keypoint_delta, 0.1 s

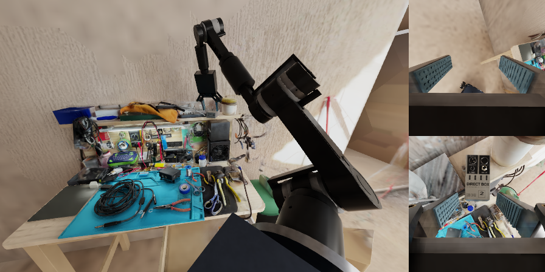R 35 135 757, 16 88 44, 94 0 -34, 69. L -556 208 -220, -42 83 36, 17 -32 93, 83. Base. Head -49 22. Camera 513, 0 37 93, 100 1 0

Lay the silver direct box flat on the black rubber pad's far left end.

R504511510503499500495500503 L500501500500499500500499500 B500500500 E501500
